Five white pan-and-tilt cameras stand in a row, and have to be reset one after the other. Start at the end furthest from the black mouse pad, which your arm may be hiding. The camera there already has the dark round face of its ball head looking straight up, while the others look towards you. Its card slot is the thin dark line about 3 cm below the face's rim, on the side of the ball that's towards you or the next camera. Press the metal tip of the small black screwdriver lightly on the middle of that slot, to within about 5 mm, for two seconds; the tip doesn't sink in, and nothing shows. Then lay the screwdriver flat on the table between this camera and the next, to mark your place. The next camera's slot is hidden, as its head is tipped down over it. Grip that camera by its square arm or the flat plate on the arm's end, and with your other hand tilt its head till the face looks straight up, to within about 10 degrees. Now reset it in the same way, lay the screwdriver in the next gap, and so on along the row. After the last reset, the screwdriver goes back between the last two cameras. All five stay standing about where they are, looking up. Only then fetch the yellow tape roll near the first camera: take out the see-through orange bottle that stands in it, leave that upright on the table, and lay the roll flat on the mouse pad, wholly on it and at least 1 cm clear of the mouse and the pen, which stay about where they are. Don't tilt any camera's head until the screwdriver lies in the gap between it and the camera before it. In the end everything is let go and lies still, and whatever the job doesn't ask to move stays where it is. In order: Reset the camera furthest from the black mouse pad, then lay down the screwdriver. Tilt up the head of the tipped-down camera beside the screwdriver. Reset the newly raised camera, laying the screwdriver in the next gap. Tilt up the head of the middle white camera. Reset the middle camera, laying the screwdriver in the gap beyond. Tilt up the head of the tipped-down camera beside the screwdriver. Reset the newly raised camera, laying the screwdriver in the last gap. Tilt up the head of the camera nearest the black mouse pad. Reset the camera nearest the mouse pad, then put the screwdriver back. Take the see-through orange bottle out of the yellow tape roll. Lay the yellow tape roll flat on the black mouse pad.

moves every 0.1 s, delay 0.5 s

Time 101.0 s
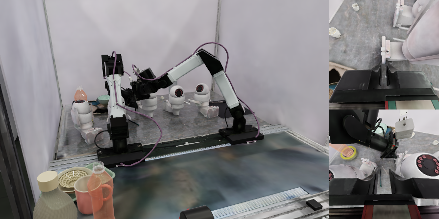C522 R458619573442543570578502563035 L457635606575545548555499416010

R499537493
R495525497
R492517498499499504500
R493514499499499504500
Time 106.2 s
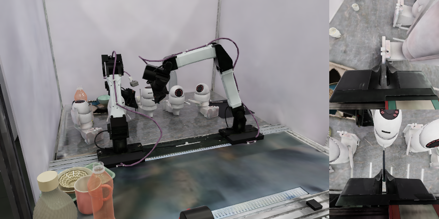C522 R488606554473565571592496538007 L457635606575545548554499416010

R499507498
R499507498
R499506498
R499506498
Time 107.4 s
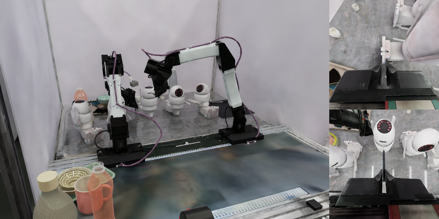C522 R488602556473561574593498536007 L457635606575545548554499416010

R496503504
R495503505
R495502505
R495501503
R496500501
R496500500
R496499500
R496499500
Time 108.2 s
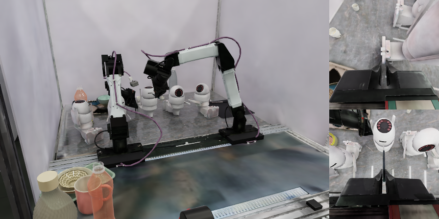C522 R488603557474561574594497535007 L457635606575545548554499416010

R497499500
R498500500
hold
hold
hold
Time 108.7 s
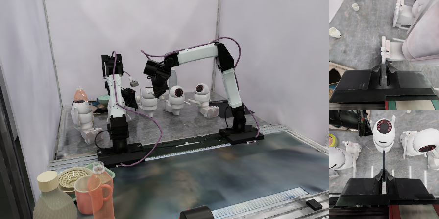C522 R487603558473561574593498536007 L457635606575545548554499416010

hold
hold
R500499503
R499499504
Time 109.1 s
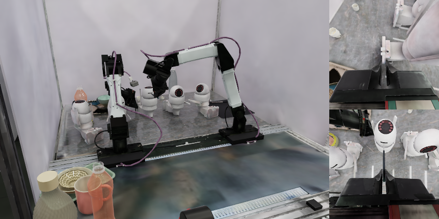C522 R487603558472562574593498536007 L457635606575545548554499416010

R499500506
R499500506
R499501504
R499501502
R499501502
R499501502
R499501502
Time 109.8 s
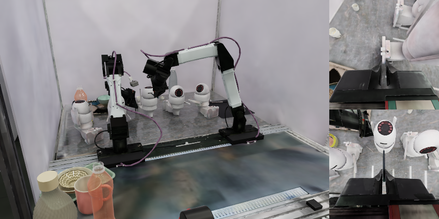C522 R487603559473562574593498536007 L457635606575545548554499416010

R499501502
R499501502
R499501502
R499501502
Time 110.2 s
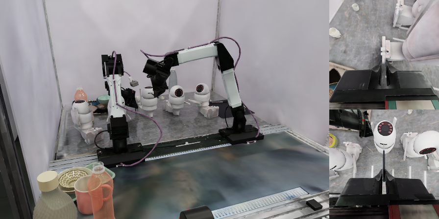C522 R487603559473562574593497537007 L457635606575545548554499416010

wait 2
R501501502
R502501502
R503501502
R503501502
R503501502
R503501502
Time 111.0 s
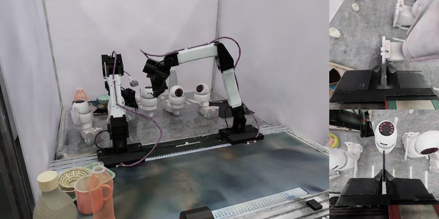C522 R486603559471562573593499537007 L457635606575545548554499416010

R503501502
R503501502
R503501502
R503501502
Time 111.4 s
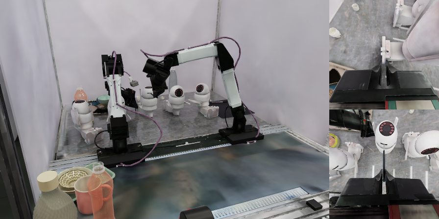C522 R486603559471562573593499537007 L457635606575545548554499416010

R503500502
R503500502
R503501502
R503500502
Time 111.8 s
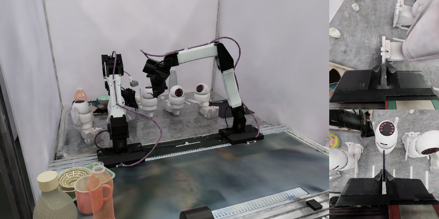C522 R486603559471562573593500537007 L457635606575545548554499416010

R503500501
R503500502
R503500501
R503500501
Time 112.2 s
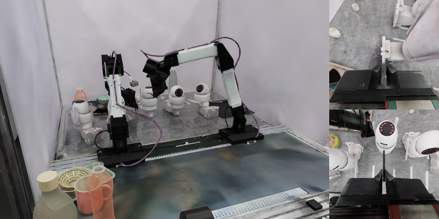C522 R486603559471562573593500537007 L457635606575545548554499416010

R503500501
R503500501
R503500501
R503500501
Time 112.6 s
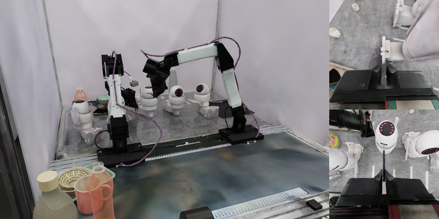C522 R486603559471562573593500537007 L457635606575545548554499416010

R503500501
R502500501
R504500498
R506499495501501499494
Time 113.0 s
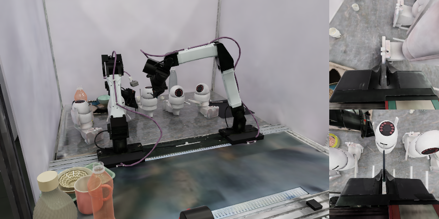C522 R486603559471562573593500537007 L457635606575545548554499416010

R509497487501502501494
R511495479500503502494
R521501475501504503494 L500501500499500501514
R526506472500505505494 L501501501499500501511
R524516482502506504494 L500501501499500501519
R517519495503508504494 L498494505502500501509
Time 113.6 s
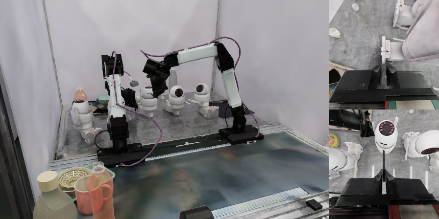C522 R487603559473562574594499535007 L457635606575545548554499416010

R505522511506510504494 L497488506504499501507
R497526518508510505494 L496485509506499502500
R485530523508508507494 L493476507506499502500
R479536524508506507494 L489468504506499502500
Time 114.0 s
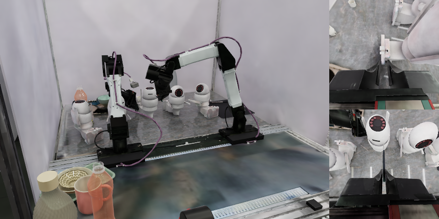C522 R495608556479560577595494530007 L458638604576547546554495416023

R477531528504504511494 L486460502506499502500
R476524532502502513494 L484453500506499502500
R482523529500501511494 L484450500505498501500
R484525523500499508494 L484451501503497501500
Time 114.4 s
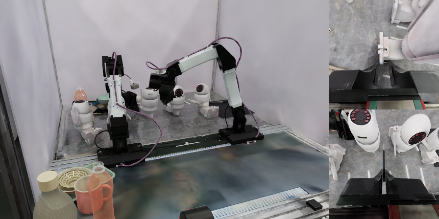C522 R499617564490552585598491517007 L458639603576547545554493416029

R483526511499496506494 L485450504502493502500
R482528504498495504494 L486447507501490503500
R480526501498494504494 L487443511501485504500
R479524501497495505494 L488438515502481505500
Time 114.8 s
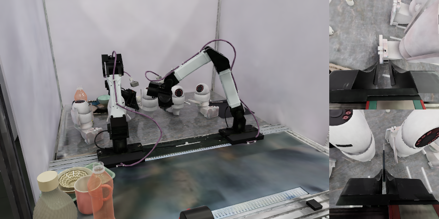C522 R499627578494549587600496509007 L456631603575548545554494416029

R482525500497495504494 L492437516504478505500
R483524498497495503494 L496437516505476505500
R483522495496494503494 L503438514507475505500
R483520493496494503494 L506440512509475505500
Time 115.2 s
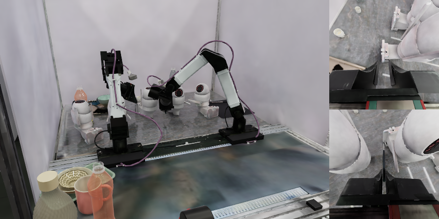C522 R499633582495547588600496508007 L454622604573549549558494419029

R483517492496494504494 L508447507509476504500
R484516491495495503494 L509455503509477503500
R485513489495495503516 L510467499508481502495
R485511488495495503516 L511474497508485502495
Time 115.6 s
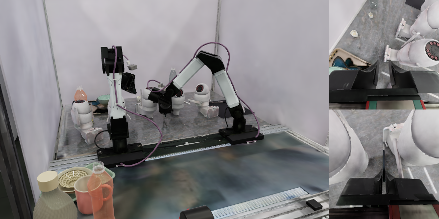C522 R499640586496546588600495507007 L455606607559552562574497432029

R484508488495494504514 L504481500507488502500
R483507488495494504500 L497483503507491501500
R484508487495494503500 L491484507507492501500
R484507487495494503500 L490486506507494501500
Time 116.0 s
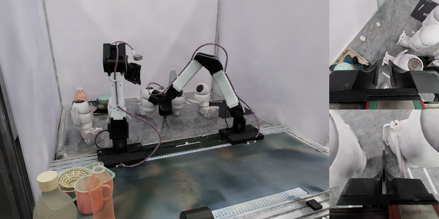C522 R500642587496546589600495507007 L462595606548551571582502443029

R486507488495495503500 L491485506507495501500
R489505491496496502500 L491485506507495501500
R491502493498497502500 L493485505507496501500
R493501494 L495487504506497500500
